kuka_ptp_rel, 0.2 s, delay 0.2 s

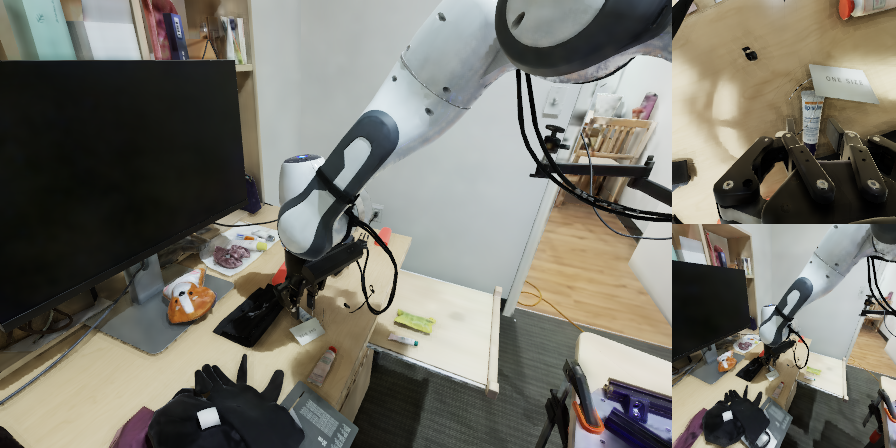R joints -13 50 7 -99 -8 148 9, 640 -72 24, -3 2 -100, 16 99 1, 42. Camera 267 386 550, 48 -74 -46, -82 -57 5

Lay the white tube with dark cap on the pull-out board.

PTP_REL {A1 0.19, A2 0.11, A3 -0.15, A4 0.32, A5 -0.08, A6 -0.43, A7 0.09}
GRIP(42.1)
